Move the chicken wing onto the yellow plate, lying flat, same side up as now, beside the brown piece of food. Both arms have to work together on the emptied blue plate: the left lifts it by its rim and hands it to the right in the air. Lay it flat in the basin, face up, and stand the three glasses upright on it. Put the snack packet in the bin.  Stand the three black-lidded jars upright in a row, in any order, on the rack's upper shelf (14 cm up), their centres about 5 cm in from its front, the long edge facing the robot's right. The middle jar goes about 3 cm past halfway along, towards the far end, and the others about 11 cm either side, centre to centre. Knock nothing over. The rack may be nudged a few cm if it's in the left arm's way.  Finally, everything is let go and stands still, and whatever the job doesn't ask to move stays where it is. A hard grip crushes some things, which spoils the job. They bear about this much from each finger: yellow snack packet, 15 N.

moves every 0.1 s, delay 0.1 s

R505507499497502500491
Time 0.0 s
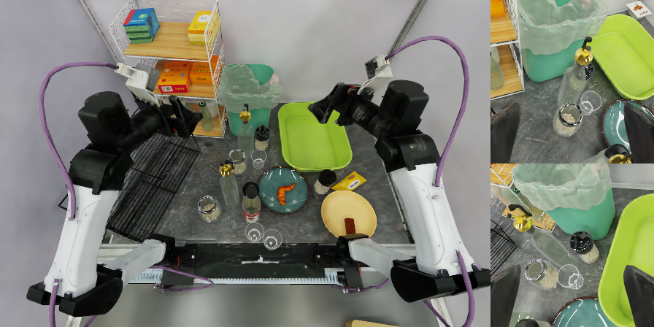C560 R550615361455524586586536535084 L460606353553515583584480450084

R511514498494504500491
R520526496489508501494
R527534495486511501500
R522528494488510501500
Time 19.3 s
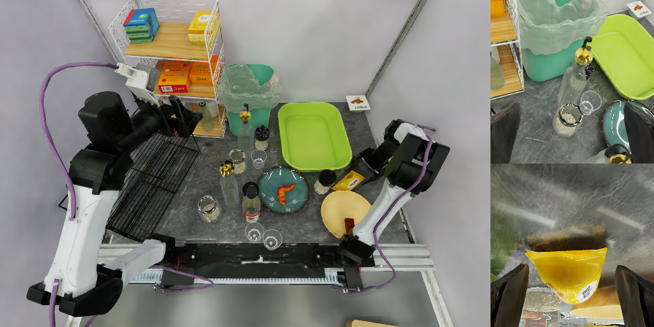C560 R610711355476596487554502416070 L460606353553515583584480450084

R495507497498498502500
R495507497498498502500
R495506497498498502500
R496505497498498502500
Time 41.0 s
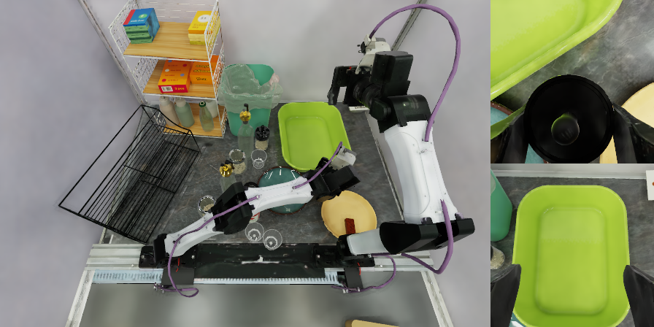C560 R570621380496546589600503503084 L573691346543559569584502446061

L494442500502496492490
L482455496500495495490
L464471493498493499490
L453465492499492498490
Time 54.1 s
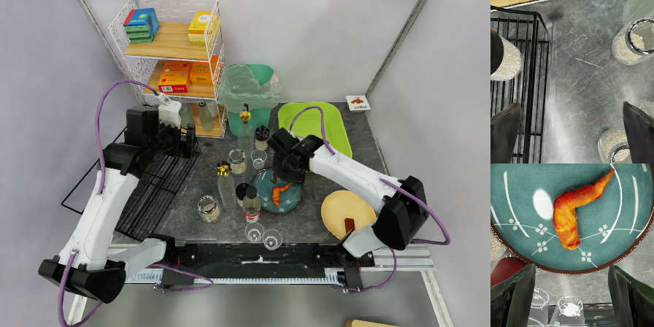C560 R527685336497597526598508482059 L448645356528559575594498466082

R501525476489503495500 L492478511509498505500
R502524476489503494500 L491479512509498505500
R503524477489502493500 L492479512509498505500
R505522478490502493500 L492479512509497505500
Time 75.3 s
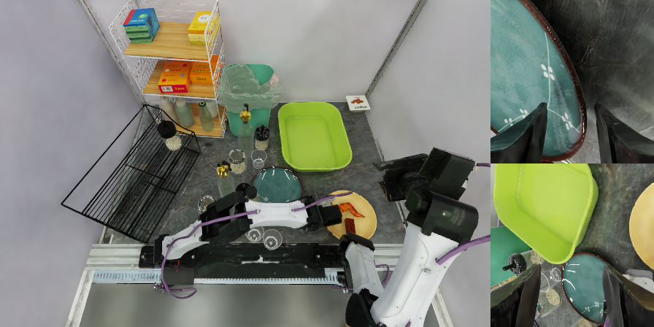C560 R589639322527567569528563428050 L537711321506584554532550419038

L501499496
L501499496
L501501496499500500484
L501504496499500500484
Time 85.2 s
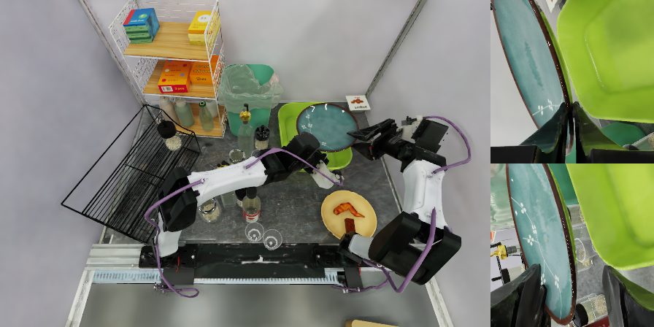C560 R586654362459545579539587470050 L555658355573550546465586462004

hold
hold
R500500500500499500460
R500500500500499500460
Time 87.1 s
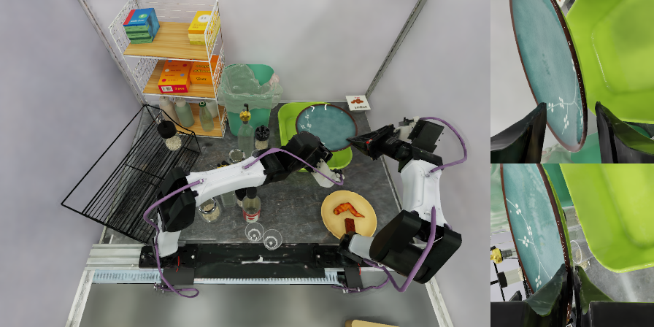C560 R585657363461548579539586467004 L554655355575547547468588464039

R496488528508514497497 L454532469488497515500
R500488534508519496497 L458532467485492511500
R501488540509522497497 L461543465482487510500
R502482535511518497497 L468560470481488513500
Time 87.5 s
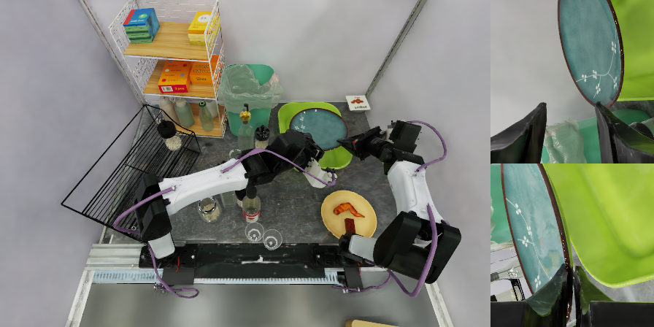C560 R580665368471554579538582457004 L545644349576542550476589462039

R505476528512513499497 L475568478483491517500
R510471522513509500497 L479569487485494519500
R511467520514507500497 L480569491487496520500
R505475529513511500497 L477565483485492516500
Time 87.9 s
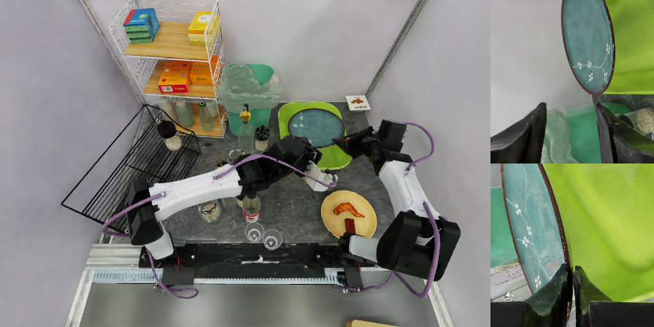C560 R579668371480557579536580451004 L542643345575541552482588456039

R500485539511517500497 L472561476483486511500
R497495547509522499497 L468553469481482507500
R495503548506524500497 L466537466482479502500
R498505547505526501497 L464528468483477499500
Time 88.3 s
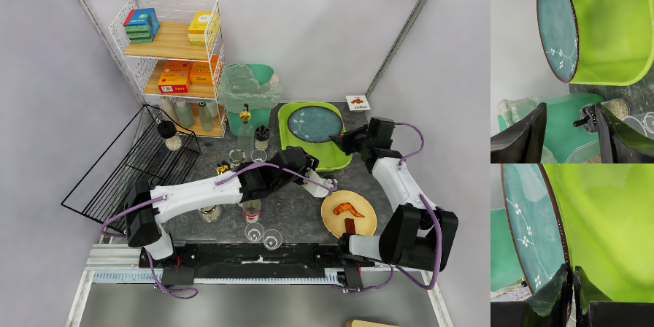C560 R576674378491561579531577444004 L539649339569545556491583444039

R502502547506529501497 L461529470483475499500
R502494546508528501497 L460535471483474500500
R500486547510526501497 L459539471483474502500
R502476545515522501497 L459540471484474502500
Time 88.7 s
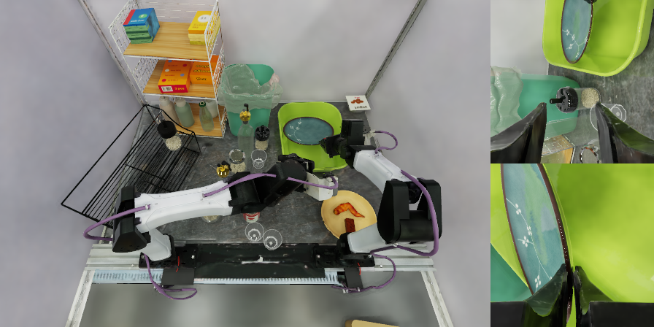C560 R572690383507572569519567428004 L534644331565541564517575436039

R505472542517518501497 L458538472485474502500
R507473535517513501497 L457535473486473502500
R507476532517510500497 L457533474486473502500
R506478531518508500497 L457529475486473502500
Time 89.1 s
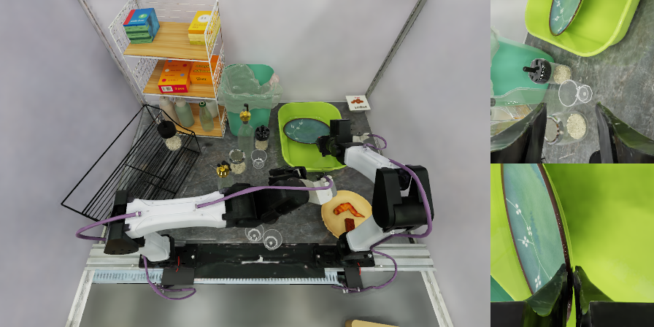C560 R572694386513573567512566426004 L529645324557542571537564432039

R505481529518506500497 L457523475486473501500
R504490522512505498497 L458519476487474501500
R504500515504504497497 L457521477488475503500
R505506510499504496497 L459525480492478505500
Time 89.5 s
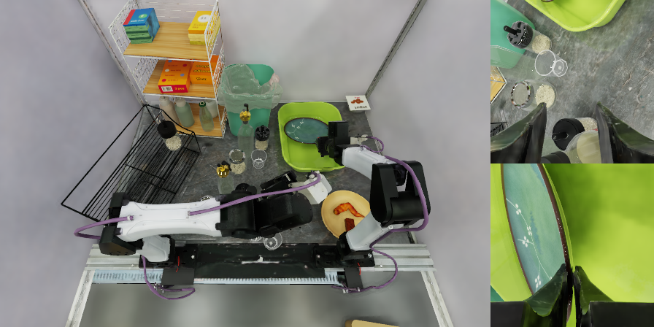C560 R573698388515572567510567426004 L522642315548545575562544435039

R504509506496503495497 L461528483495480508500
R504515501491502494514 L471526486496486506500
R504521496488501494500 L480520489497490504500
R503522491487500494500 L487516493498494504500
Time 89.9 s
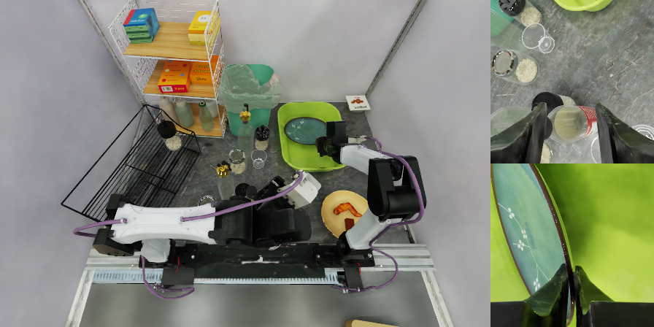C560 R573701389517574565509565424010 L519642310543547577573532440039

R504519490488500494494 L486516496500495507500
R505512492491500494493 L485516499501497510500
R505508496493500494494 L484516500502497512500
R505507497493500493500 L483516501502498514500
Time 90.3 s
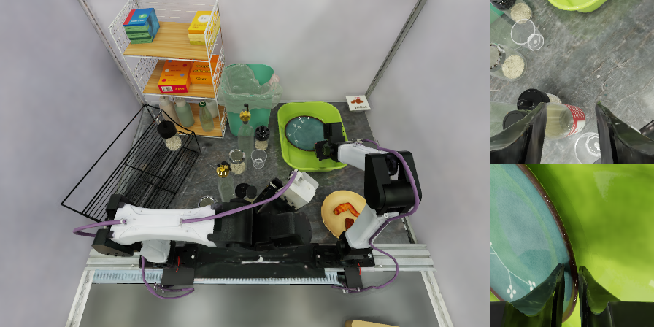C560 R573707386517581557510556418010 L519642308544546577577525441039

R505507497493500493500 L483516501502498514500
R505507496494500494500 L483517501503499515500
R504505496495499494504 L483517501503499515500
R504505495495499494500 L485517501502499514500
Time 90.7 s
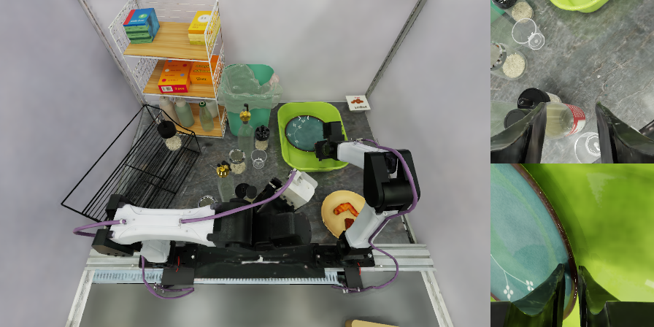C560 R573708386518582555510554416010 L519642308543546578578525442039

R504505495495499494500 L487516501501499513500
R505505495495500494500 L490515501501500511500
R505505496495500494500 L492511501500500508500
R505505495495500494500 L494506501500500504500
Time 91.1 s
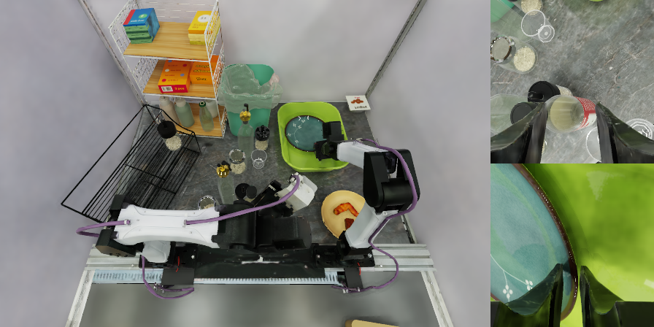C560 R573708386518582554511553416013 L516645309538549579575533443039

R505504495496500495507 L496503500
R505504495497500496506 L498503500
R504503496
R503502498
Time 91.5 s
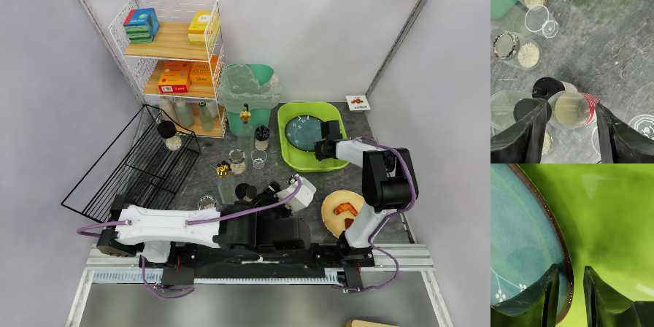C560 R574709386521583552513550415019 L515646309537549579574535443039

R502502498
R502502498 L501498500
R501500497499500500511 L501498500
R501497497499500500511 L501498500
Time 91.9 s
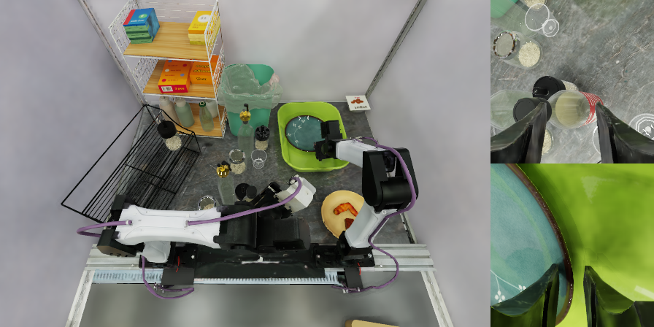C560 R574709386522583552514550414021 L515646309536550579574536443039

R501496497500500501508 L501498500
R500494501 L501498500
R499494501 L501498500
R498494501 L501498500
R498494501 L501498500
R498494501 L501498500
R498494501 L501498500
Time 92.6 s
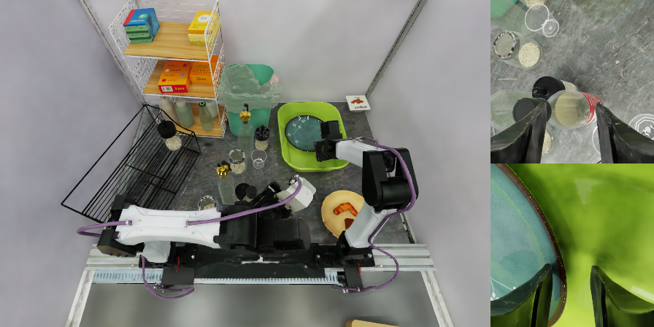C560 R574709385523583550514548414030 L515646309537550579574535443039

R498494501
R498495501
R498495501
R498495501
R498496502
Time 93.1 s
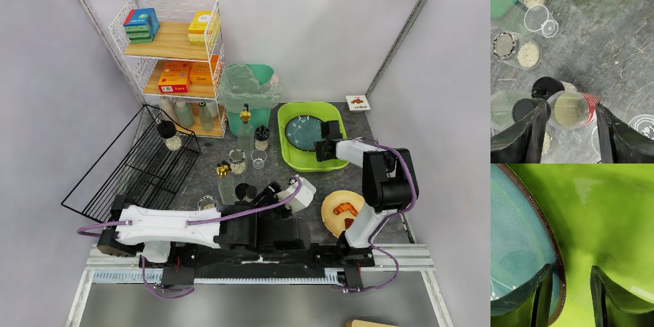C560 R574709384522584550514548414030 L515646309537549579574535443039

R498497502
hold
hold
hold
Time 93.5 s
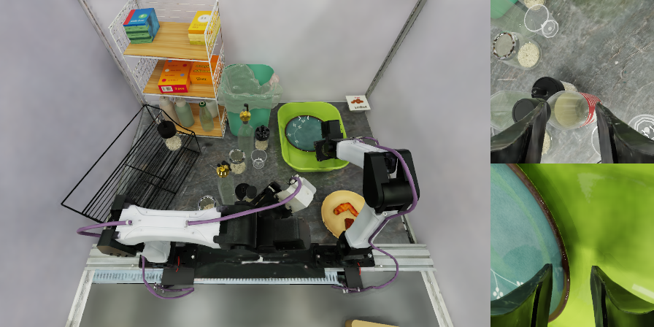C560 R574708384521583551514549414030 L515646309537549579574535443039

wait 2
R501489497
R502478493
R503468490500499499500
R503464486499498499500
R499472488500492497500
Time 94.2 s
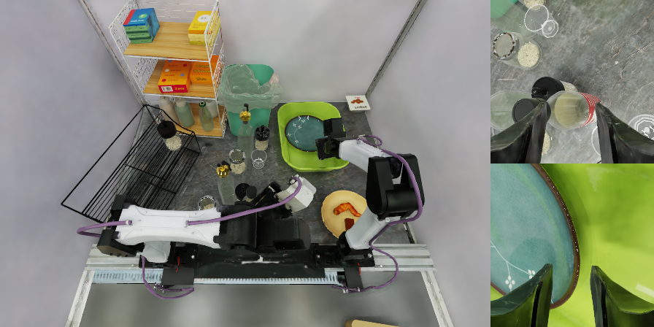C560 R574701383521582553514552415030 L515646309537549579574535443039

R495480492501486496500
R490488497504480494500
R486494498505477492500
R484498500507475491500
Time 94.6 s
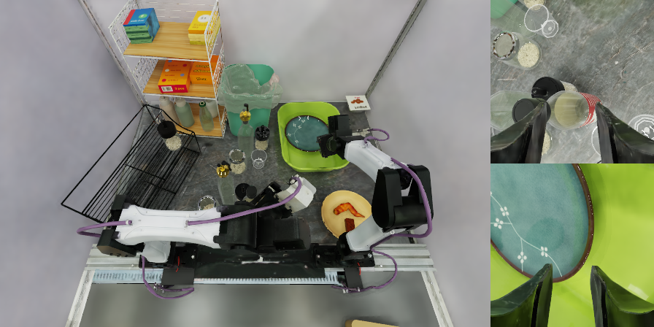C560 R572693381516579560528554421030 L515646309537549579574535443039

R481497503510474490500
R479494507512473490500
R476492509513473489500
R474489511514472489500
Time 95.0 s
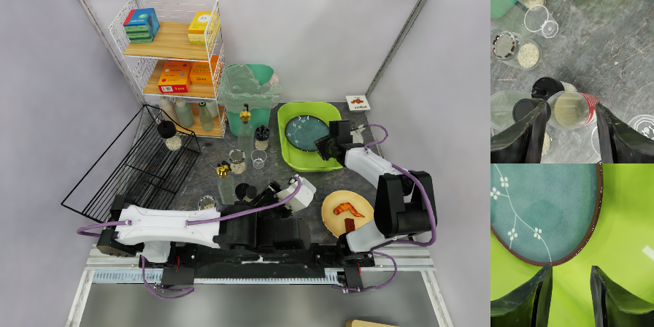C560 R568693380508573568549556433030 L515646309537549579575535443039

R473489511515472490500
R473489510514472490540
R473488509514472491540
R471487509514471491534
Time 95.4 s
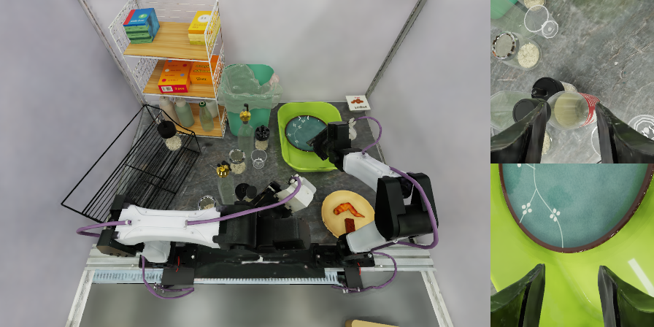C560 R563691382498566575566557451055 L515646309537549579575535443039

R470487508514471491508
R469488508514471491505
R469489507514471492500
R469491506514471492500
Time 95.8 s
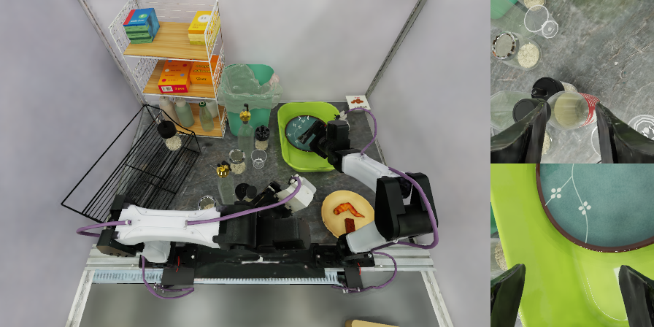C560 R556687384481557580581555479076 L515646309537549579575535443039

R469493506514471492500
R469496506514471491500
R468498506513471491500
R468499506513471491500
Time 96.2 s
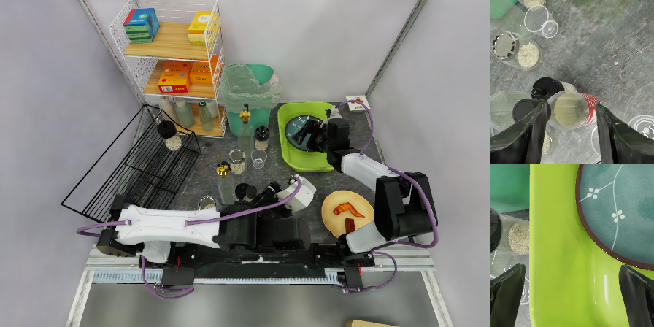C560 R550685384466550580587550506076 L515646309537549579575535443039

R468497507514471491500
R467492510515471491500
R467487512516471491500
R467486512516470491500
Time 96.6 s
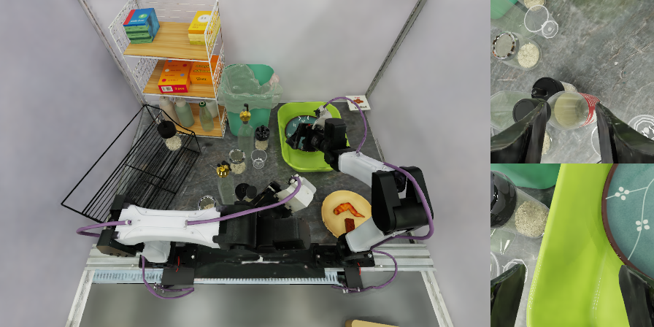C560 R544685385451547574586540531076 L515646309537549579575535443039

R467488510515470491500
R468492507513470491500
R467496504510470490500
R468499502509470491500
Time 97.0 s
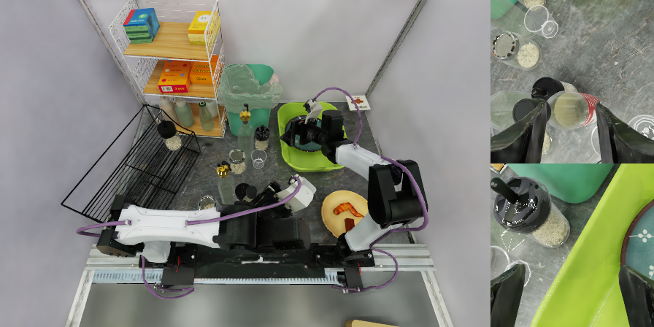C560 R538680388439542567579528554076 L515646309537549579575535443039

R469501500508472492500
R475505498506477494500
R478507496505480495500
R480506497505482496500
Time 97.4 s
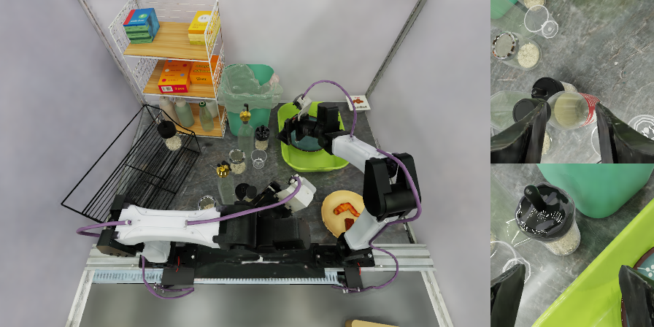C560 R532678389429542557567516572076 L515646309537549579575535443039

R480504499506484497500
R483504499504486499500
R483504499504487499500
R483504500505487499500
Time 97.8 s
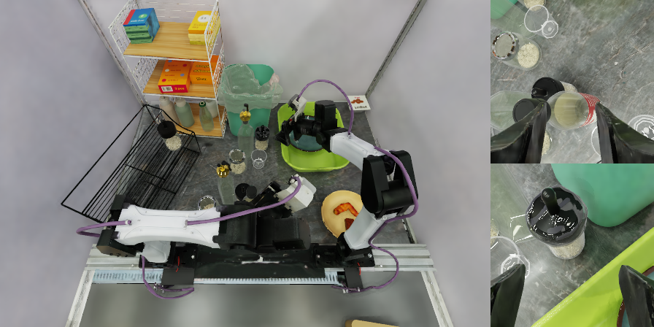C560 R529678389424541551558509581076 L515646309537549579575535443039

R484504500504489500500
R485504500504490500500
R486505500503491500500
R487504501502493501500
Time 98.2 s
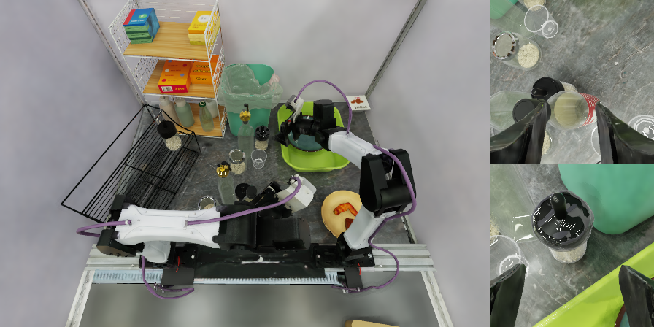C560 R527678389422540548553504584076 L515646309537549579575535443039

R488504501501494501500
R489504501500495501500
R490504502500495501500
R490504502500495501500
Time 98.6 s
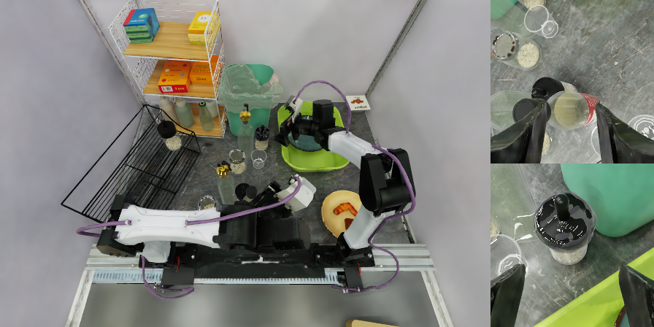C560 R527678389421540547552503585076 L515646309537549579575535443039

R490504501500495502500
R492504500499496501500
R495503499
R497499501
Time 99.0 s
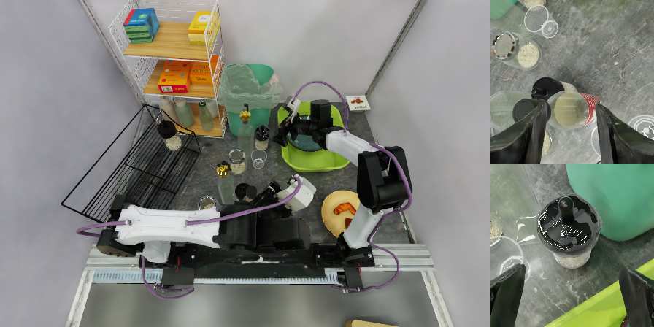C560 R525680389419539544549504587076 L515646309537549579575535443039

R499498501
hold
hold
hold
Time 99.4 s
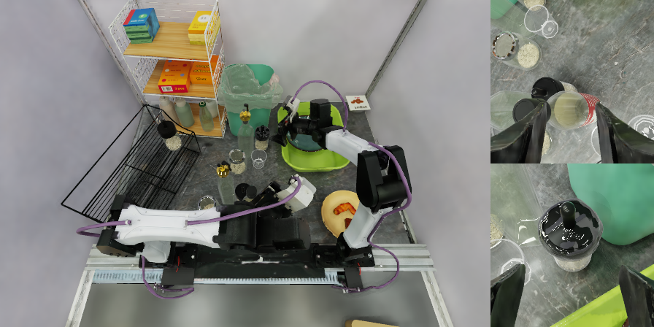C560 R524679390418539543548504588076 L515646309537549579575535443039

R493506503
R484511506500499500500
R477518510
R476519513
R481516515
R490507515502504500500
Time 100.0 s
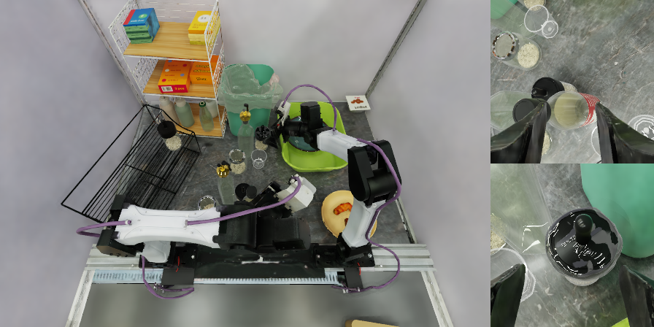C560 R517686390417540538544505590076 L515646309537549579575535443039

R494503515502505501500
R495502513502505501500
R494504513501505501500
R494506511500504500500
